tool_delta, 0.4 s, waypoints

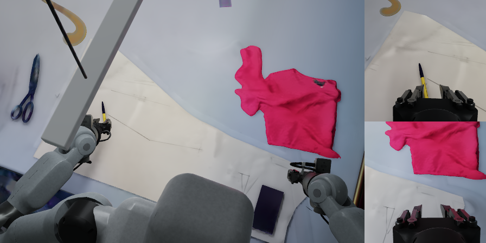R 377 1383 317, -2 92 38, 99 6 -9, 40. L -282 1433 520, 6 82 58, 100 -4 -5, 35. Camera 1542, 0 94 34, 100 0 0

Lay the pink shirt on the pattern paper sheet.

R622431586495497494499 L500476568517486482499
